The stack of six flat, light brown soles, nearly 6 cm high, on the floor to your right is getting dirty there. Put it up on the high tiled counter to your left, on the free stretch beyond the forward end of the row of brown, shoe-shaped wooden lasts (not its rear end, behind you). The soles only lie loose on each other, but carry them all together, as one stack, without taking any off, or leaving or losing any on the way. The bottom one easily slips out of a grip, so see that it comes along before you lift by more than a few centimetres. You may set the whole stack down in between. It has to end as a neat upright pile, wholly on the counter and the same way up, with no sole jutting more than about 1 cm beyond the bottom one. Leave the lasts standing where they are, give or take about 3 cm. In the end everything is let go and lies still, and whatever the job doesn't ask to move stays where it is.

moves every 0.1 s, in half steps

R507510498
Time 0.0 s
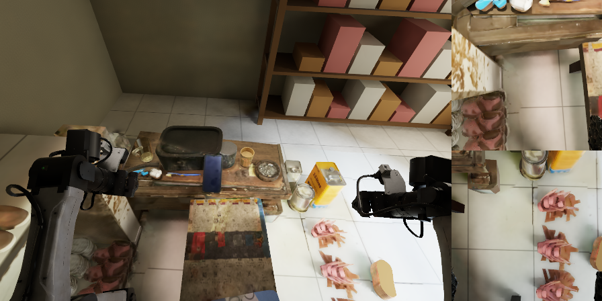C547 R612641328500589546600501499094 L427639341501588548600503492094

R514518493
R530540487498502500500
R543548484502504500500
R557562477504504499500
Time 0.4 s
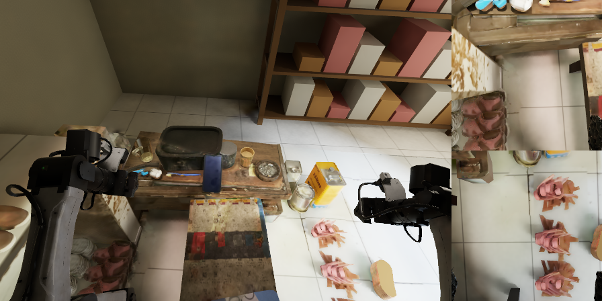C547 R618651325501592540600502494094 L427639341501588548600503492094

R564570474509502498500
R572578476509500496500
R574580481511498496500
R577582486512496495500
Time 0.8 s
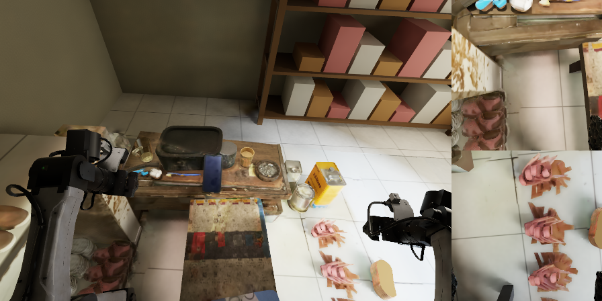C547 R630667317501593537599504487094 L427639341501588548600503492094

R577582486512496493500
R579584486512494493500
R583586487510494494500
R585594487507496496500
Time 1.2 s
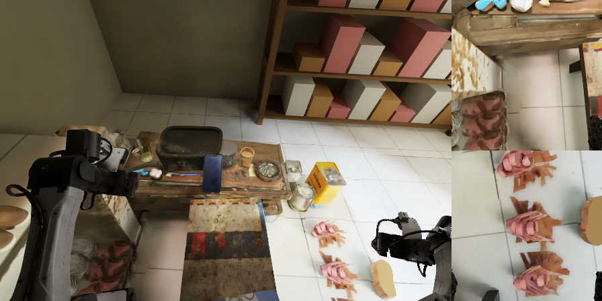C547 R643683311503593537598504483094 L427639341501588548600503492094

R585598487505496495500
R584598485506496493500
R588596486506498493500
R588598484506498493500
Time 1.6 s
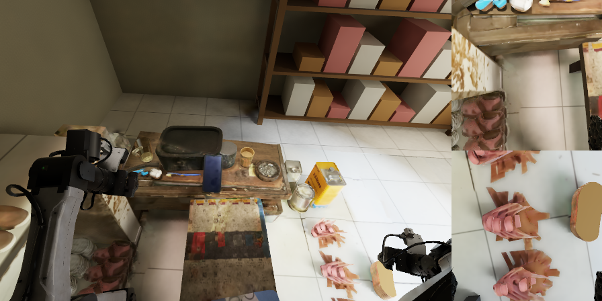C547 R656701306504594534598504479094 L427639341501588548600503492094

R591598483506500493500
R589600482506500493500
R589600480506500493500
R587602482503500495500
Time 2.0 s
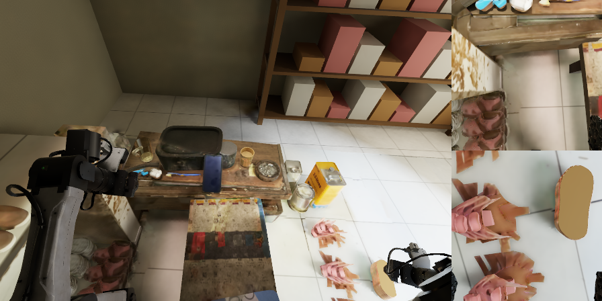C547 R669719301504594533597504475094 L427639341501588548600503492094

R586602484503502495500
R588602492504502491500
R589604497505502489500
R575610504502504490500
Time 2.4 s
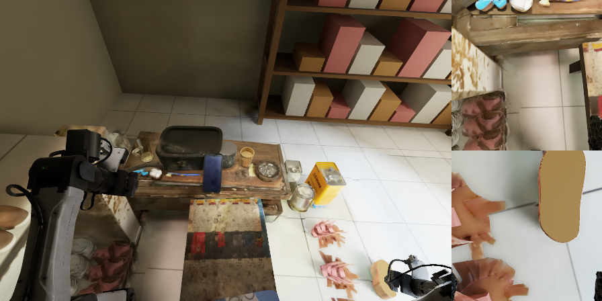C547 R679739298504595531596505472094 L427639341501588548600503492094

R564616507502504492500
R549604510502506492500
R541594510500506492500
R533566510500508492500
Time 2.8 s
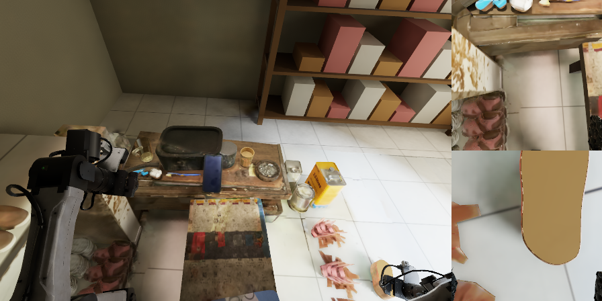C547 R684756298506595531596503471094 L427639341501588548600503492094

R528548511499506494500
R521524507501506496500
R515512506
R505508503
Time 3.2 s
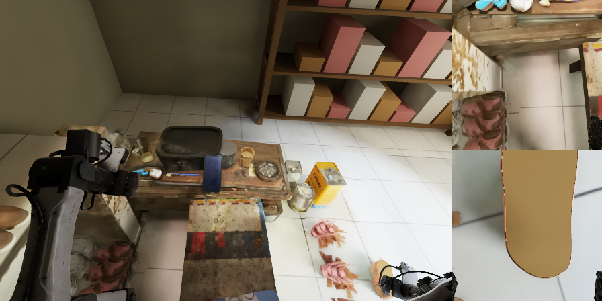C547 R687760299510594531595500470094 L427639341501588548600503492094

R501508502
R500508502
R498508501
R496506501
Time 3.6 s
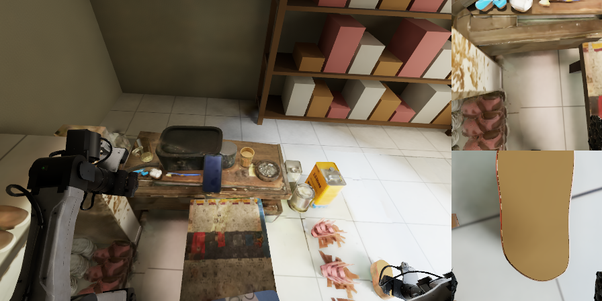C547 R687760299510594531595501469094 L427639341501588548600503492094

R496504501
hold
hold
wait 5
R502512499
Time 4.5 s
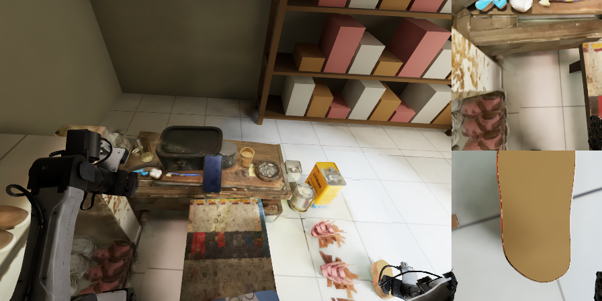C547 R687761299510595531595501468094 L427639341501588548600503492094

R509522496
R514548501500496500500
R516566504
R515582508
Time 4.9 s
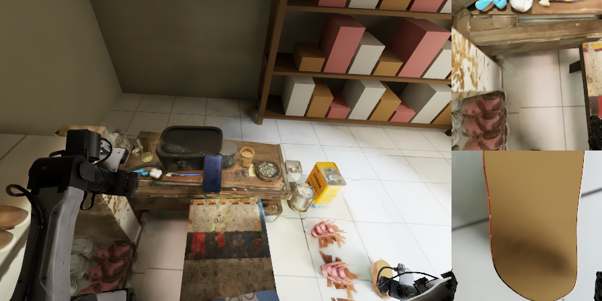C547 R688768300507595531595503468094 L427639341501588548600503492094

R513584513
R513568515501496494500
R514550518502496492500
R518528512502498490500
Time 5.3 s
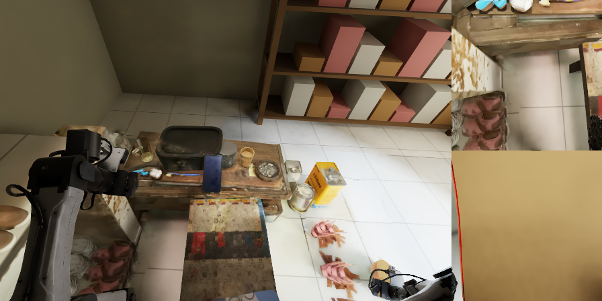C547 R687782301505595530595504470094 L427639341501588548600503492094

R519518509502500490500
R516514504502500492500
R514514503501500494500
R512508503
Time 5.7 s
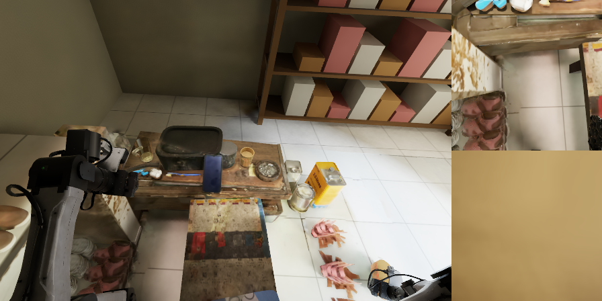C547 R689784302507595530595502470094 L427639341501588548600503492094

R508506502
R502506499
R500504498
R500504498
R500504498
R499504498
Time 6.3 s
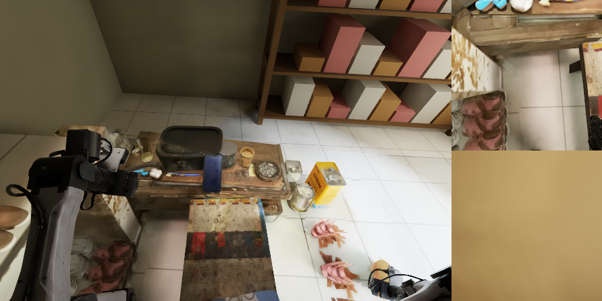C547 R690784302508595531595501470094 L427639341501588548600503492094

R499504498
R497504497
R495504497
R495504497
R495504497
R495504497
R495504497500500500495
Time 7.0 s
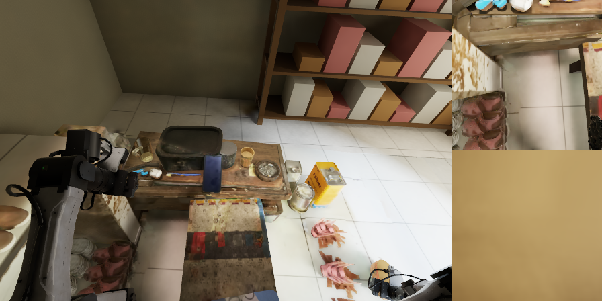C547 R690784302509595531595501470094 L427639341501588548600503492094

R495504497500500500495
R495504497500500500493
R495504497500500502493
R497504495500500502493
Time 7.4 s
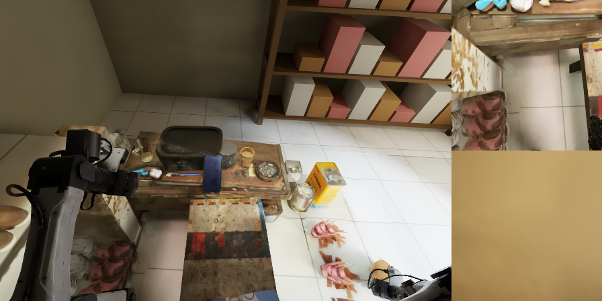C547 R690784302509594532596501470085 L427639341501588548600503492094

R495504495498500501493
R495504495498500501493
R495502495498500501493
R493502494498500501493
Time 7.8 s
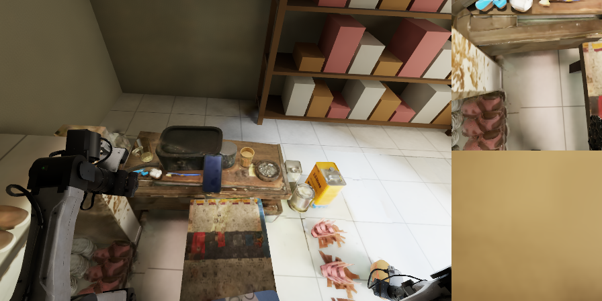C547 R690784303509594533596501471075 L427639341501588548600503492094

R493502494498500501493
R493502494498500501493
R493502494497500503493
R494502492495502503493
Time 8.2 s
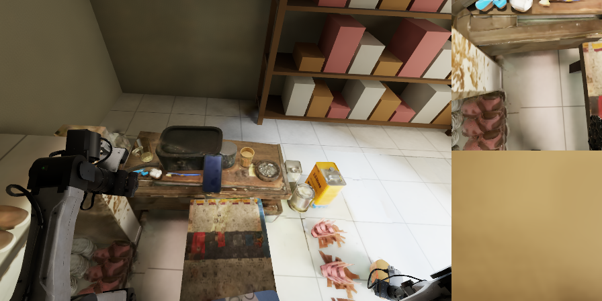C547 R690784303509594533596501471066 L427639341501588548600503492094

R496502493495502503493
R496502493495502503493
R496502493495502503495
R498500493496502501495
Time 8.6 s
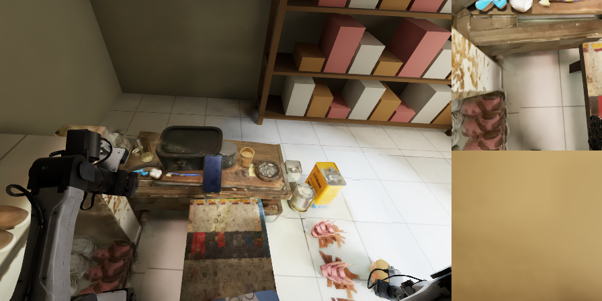C547 R690784303509594533596501471066 L427639341501588548600503492094

R498492493496502501506
R498486493
R498472493
R498460493
R501452496
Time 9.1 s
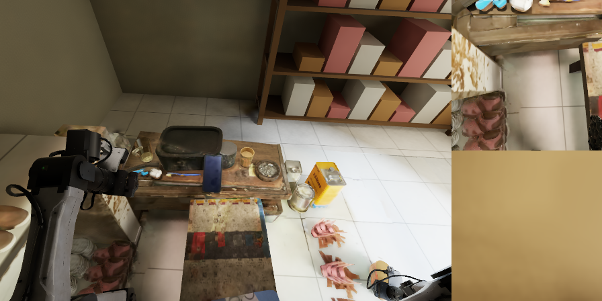C547 R689784301509595531595501470066 L427639341501588548600503492094

R508446502
R515448508
R520450513505498497500
R524454518507498496500
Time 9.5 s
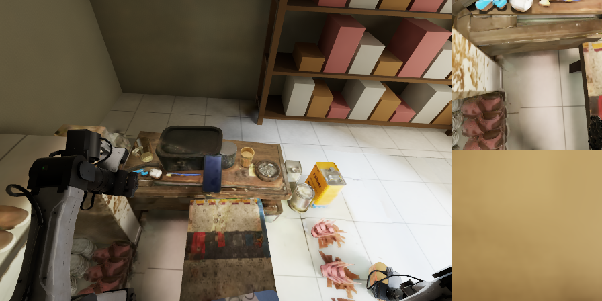C547 R687783300508596528595502469066 L427639341501588548600503492094

R524454518507498496500
R524454518507498496500
R524454518509498496500
R526456519510498494500
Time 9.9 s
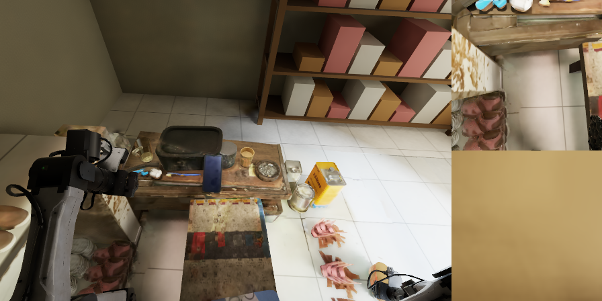C547 R687782299506596527595502469066 L427639341501588548600503492094

R528464521510498492500
R522474520510498494500
R511488515507498498500
R504498509
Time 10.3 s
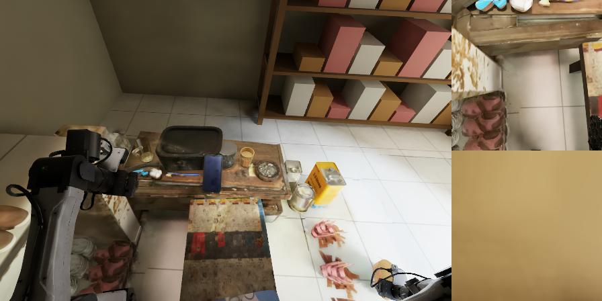C547 R690778301509595530595501469066 L427639341501588548600503492094

R502500507
R505500505
R505500503
R506500501
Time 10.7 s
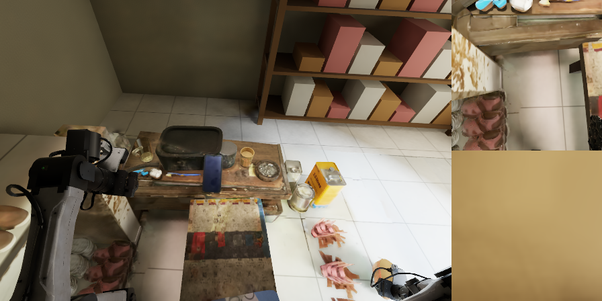C547 R689778302508595531595501470066 L427639341501588548600503492094

R506500501
R506500501
R504500501
hold
hold
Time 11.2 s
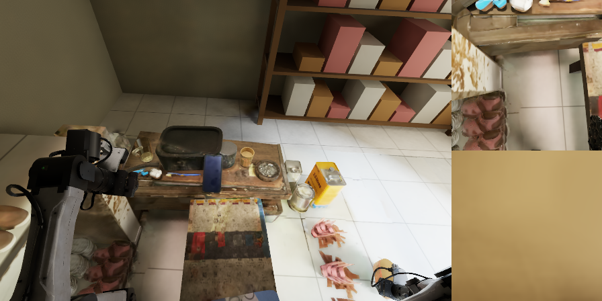C547 R690777302509595531595501470066 L427639341501588548600503492094

hold
R498490500
R500476500
R500444498500498500500
R499414498
R490380500500496500500
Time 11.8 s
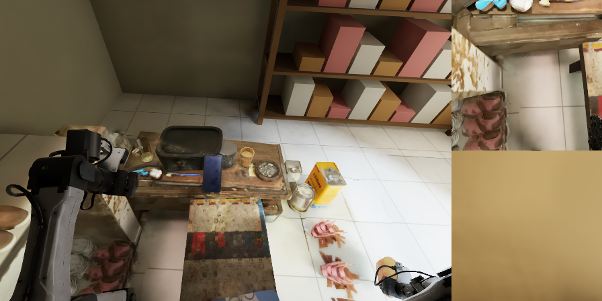C547 R691769302510594531595500470066 L427639341501588548600503492094

R481364502500494500500
R451364507499494504500
R427372511498492508500
R390398521497492512500
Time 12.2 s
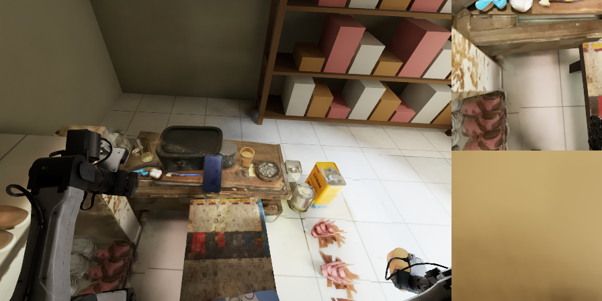C547 R690748304513594533596496472066 L427639341501588548600503492094

R368416528495492511500
R351438530495496511500
R351450530495500511500
R360456528494504507500
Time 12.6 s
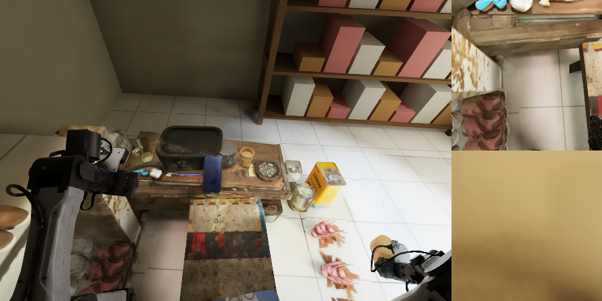C547 R666733312507594534598500482066 L427639341501588548600503492094

R368456526495506505500
R369456524493508502500
R373456525493510502500
R373458523493512502500
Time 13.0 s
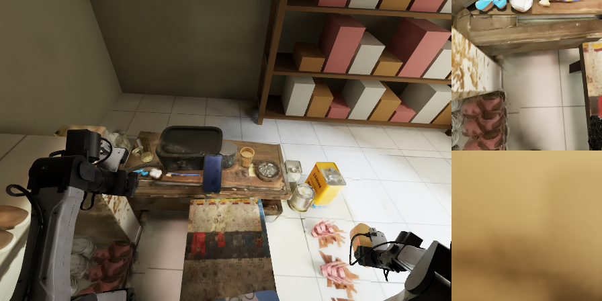C547 R644723320505593535599500487066 L427639341501588548600503492094

R374462519491512502500
R375464513489514502500
R378464512489516502500
R380466510489518502500
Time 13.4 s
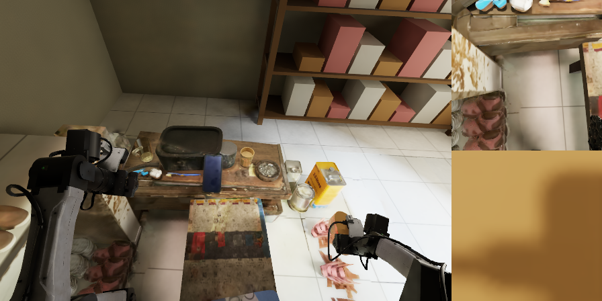C547 R621714327501593536600502492065 L427639341501588548600503492094

R387464510490520500500
R392462515490520498500
R395452526495520495500
R392452530499520494500
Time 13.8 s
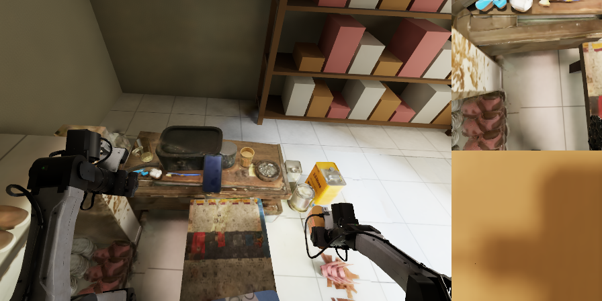C547 R597708330498595532600504495065 L427639341501588548600503492094

R391460525500520492500
R391474517498520491500
R390486513496520491500
R389496507496520491500
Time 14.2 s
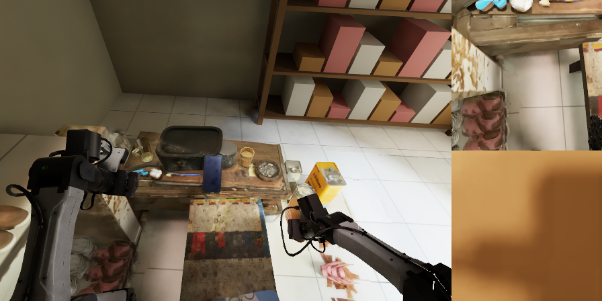C547 R574702333497595532600504497065 L427639341501588548600503492094

R388498506498518489500
R386502504500518490500
R386506504501518488500
R384510503503516488500
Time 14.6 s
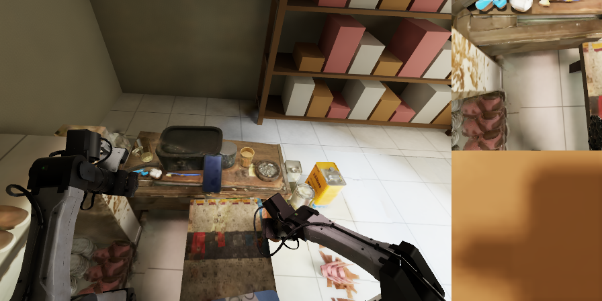C547 R550701332496595530600504498065 L427639341501588548600503492094

R384512503503516488500
R384512503505514487500
R384514503505514487500
R388516502505512487500
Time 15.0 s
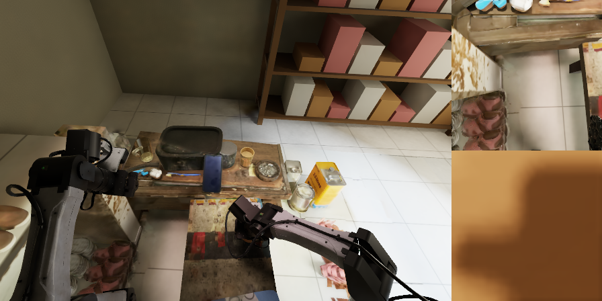C547 R529701331496596529600505499065 L427639341501588548600503492094

R395520502505512487500
R425540503506512485500
R450558504506512483500
R486574505504512482500
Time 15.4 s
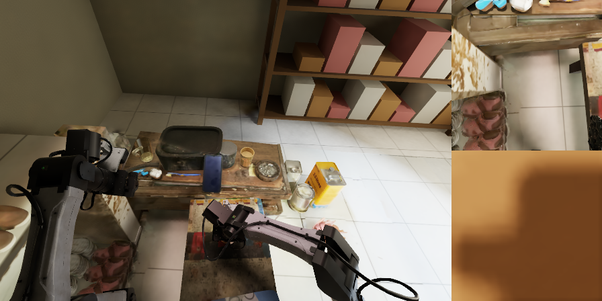C547 R509704330495596529600506499065 L427639341501588548600503492094

R506576510506512483500
R513560513510510486500
R513550515509508488500
R513550515511508490500
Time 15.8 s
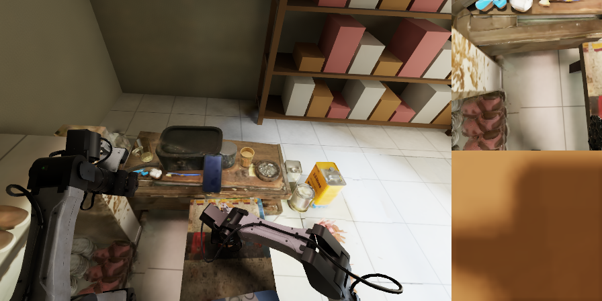C547 R509709330498596528600503497065 L427639341501588548600503492094

R513554513509506488500
R516548512509506488500
R514542511509506488500
R514536511509506490500
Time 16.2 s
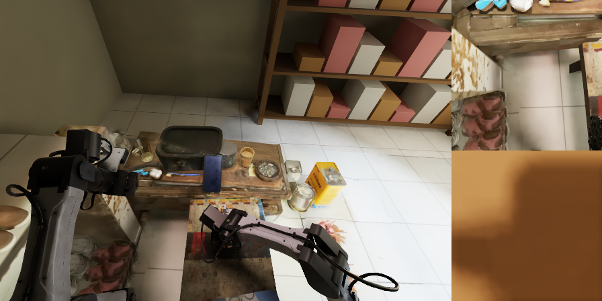C547 R509711330498596527600503497065 L427639341501588548600503492094

R516536512509506490500
R516536512509506488500
R516536510509506488500
R514530510509506490500
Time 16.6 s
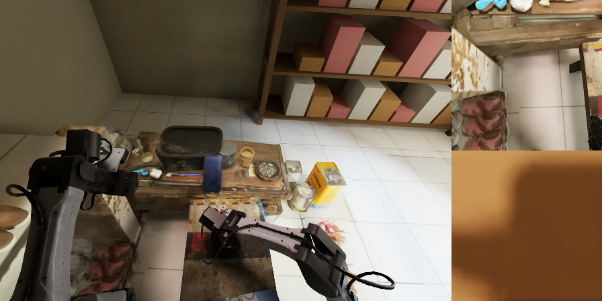C547 R509713331500595530600501496065 L427639341501588548600503492094

R511520505506504493500
R512516503501504494500
R512514503
R510514500
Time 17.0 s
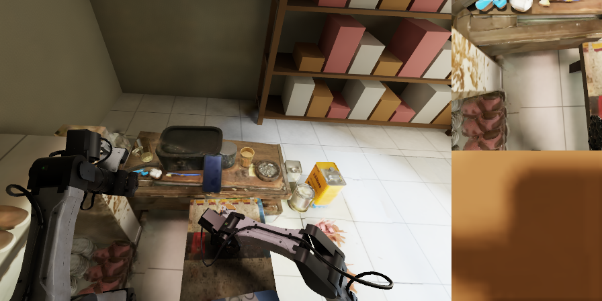C547 R509714331501594533600500495065 L427639341501588548600503492094

R507514498
R507514496
R507514498
R507514496
R507514496
R507514496
R507514496
R507514496
R507514496
R507514496
R507502496
R507492496
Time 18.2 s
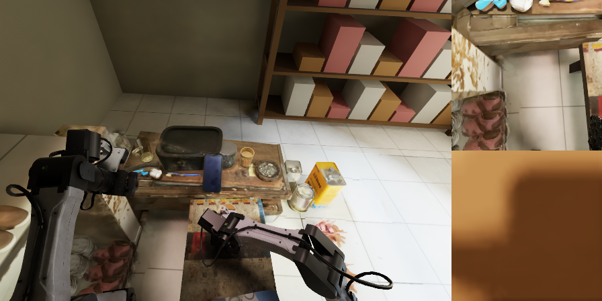C547 R509714331502594533600500495065 L427639341501588548600503492094

R507492496497500497529
R505492497497500497529
R503492497496500499518
R503492497
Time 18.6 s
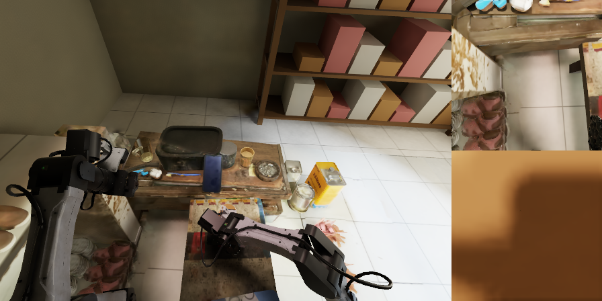C547 R509714332502594534600500495093 L427639341501588548600503492094

R503492497
R503492497
R502482490
R502472484
R500446473
R495422462
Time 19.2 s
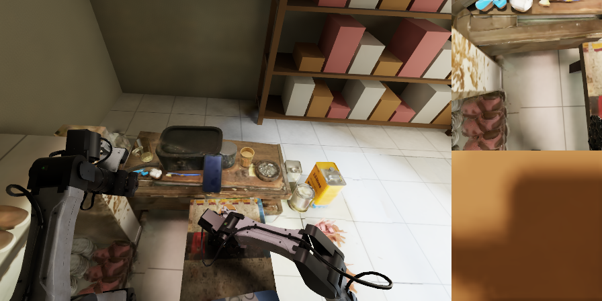C547 R511713330505595532600496494093 L427639341501588548600503492094

R494398457505492505500 L510506500
R484374453513482513500 L520512501502500500500
R489362458524472522500 L543528500504498499500
R505364468531466524500 L560534500508498500500
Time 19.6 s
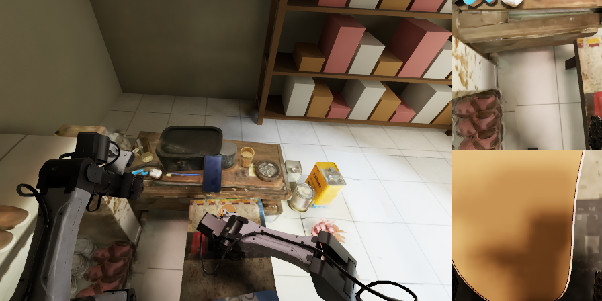C547 R512703323502594533600498500093 L433644340504589546599502489094

R524386485538462523500 L579542498515494499500
R525404500541458526500 L588546502521490499500
R532420512544456529500 L596552502523486499500
R536424523546454532500 L597552507525482498500
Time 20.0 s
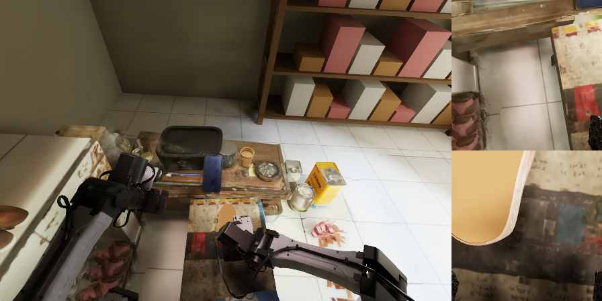C547 R523698318491590542598501519093 L450655336506588547598503483094

R540424532549454536500 L597550507528480496500
R540422538548454538500 L595550506530478495500
R535422535548450538500 L596546502530476493500
R530420530550446539500 L597544498531476491500
